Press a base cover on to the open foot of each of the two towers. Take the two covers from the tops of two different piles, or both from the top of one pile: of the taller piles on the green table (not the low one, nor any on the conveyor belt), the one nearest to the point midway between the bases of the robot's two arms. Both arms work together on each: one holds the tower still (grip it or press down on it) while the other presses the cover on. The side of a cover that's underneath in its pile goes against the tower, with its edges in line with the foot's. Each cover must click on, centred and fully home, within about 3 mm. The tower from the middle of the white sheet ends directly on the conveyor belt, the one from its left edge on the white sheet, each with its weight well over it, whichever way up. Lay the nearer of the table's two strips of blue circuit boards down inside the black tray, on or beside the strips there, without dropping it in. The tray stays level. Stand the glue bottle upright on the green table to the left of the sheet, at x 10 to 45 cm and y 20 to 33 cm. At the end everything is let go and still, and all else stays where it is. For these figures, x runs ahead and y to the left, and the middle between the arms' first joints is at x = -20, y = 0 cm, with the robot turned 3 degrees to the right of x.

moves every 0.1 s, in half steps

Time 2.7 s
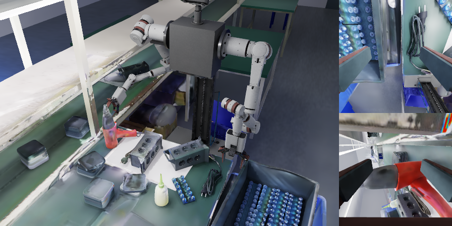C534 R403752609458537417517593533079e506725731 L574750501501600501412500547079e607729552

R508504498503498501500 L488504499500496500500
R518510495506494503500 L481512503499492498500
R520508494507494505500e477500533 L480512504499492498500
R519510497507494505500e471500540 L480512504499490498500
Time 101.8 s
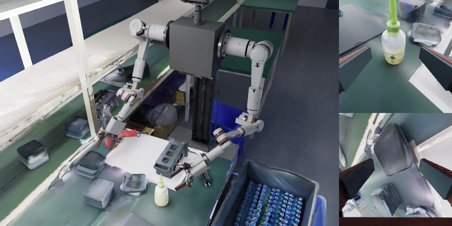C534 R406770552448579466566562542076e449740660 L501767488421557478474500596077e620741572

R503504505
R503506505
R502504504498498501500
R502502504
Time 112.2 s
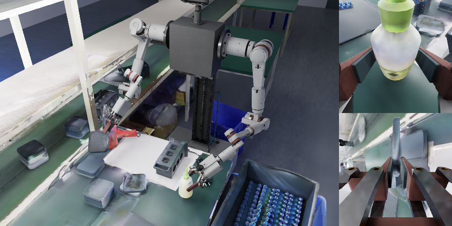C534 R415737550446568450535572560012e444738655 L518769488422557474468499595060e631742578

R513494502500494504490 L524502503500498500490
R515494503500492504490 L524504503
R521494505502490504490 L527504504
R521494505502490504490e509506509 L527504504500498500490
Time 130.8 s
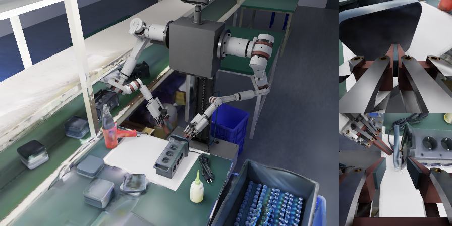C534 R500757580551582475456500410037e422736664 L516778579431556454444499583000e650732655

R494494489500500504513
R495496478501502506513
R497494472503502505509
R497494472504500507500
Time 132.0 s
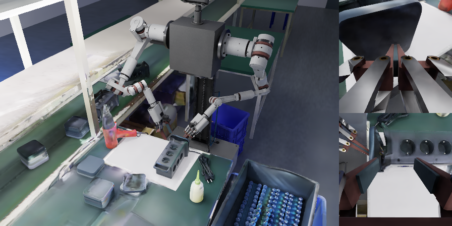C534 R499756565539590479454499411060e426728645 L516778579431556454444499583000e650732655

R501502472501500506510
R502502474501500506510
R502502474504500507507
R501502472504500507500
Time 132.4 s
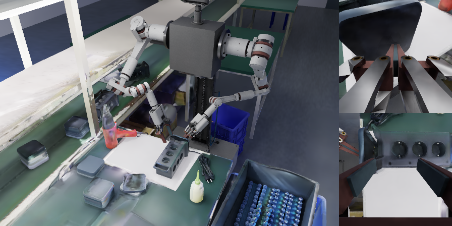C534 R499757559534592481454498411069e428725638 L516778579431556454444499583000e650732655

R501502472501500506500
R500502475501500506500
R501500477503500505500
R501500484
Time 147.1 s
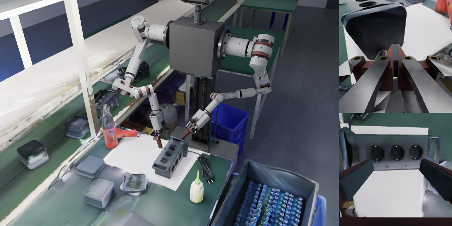C534 R494755545521597485453496412077e440717625 L518773582432557454444500583000e653730657

hold
hold
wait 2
L506494503500500500526
L514488509500500500526
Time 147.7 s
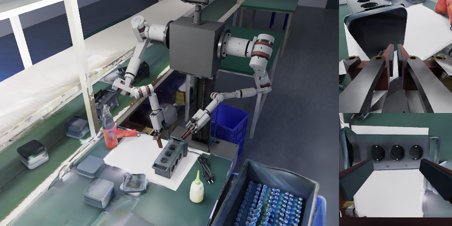C534 R494755546521597485454496412077e440717625 L519773582432557454444499583006e653730657

L515488510500500500540
L516488512500500500530e551532391
L513486511497502499540e549536361
L511484512497504499532e532528363
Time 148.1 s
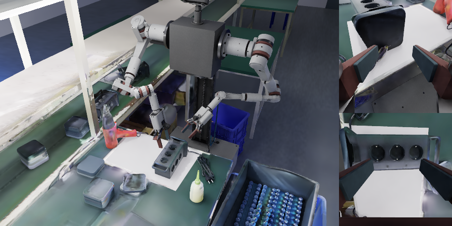C534 R494755546521597485454496412077e440717625 L522770585433558454443499582059e663734637

L506490506498502501519
L498496501496502500506e503500494
Le500496521
hold
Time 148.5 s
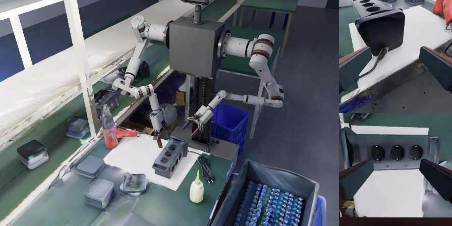C534 R494755546521597485454496412077e440717625 L523769585432557453443500582077e664737627

hold
hold
hold
hold
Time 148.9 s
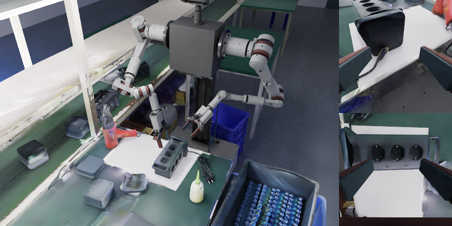C534 R494755546521597485454496412077e440717625 L523769585432557453443500582077e664737627

hold
hold
hold
hold
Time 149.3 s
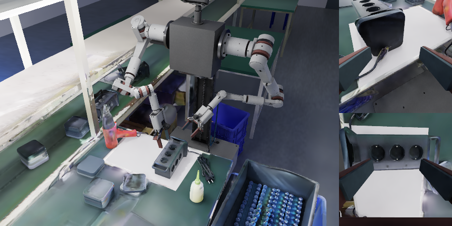C534 R494755546521597485454496412077e440717625 L523769585432557453443500582077e664737627

hold
hold
hold
hold
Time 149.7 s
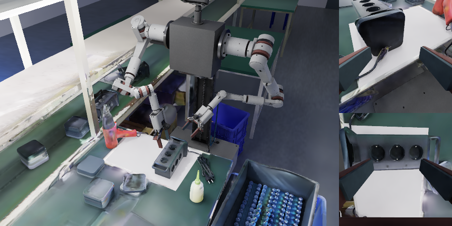C534 R494755546521597485454496412077e440717625 L523769585432557453443500582077e664737627

done
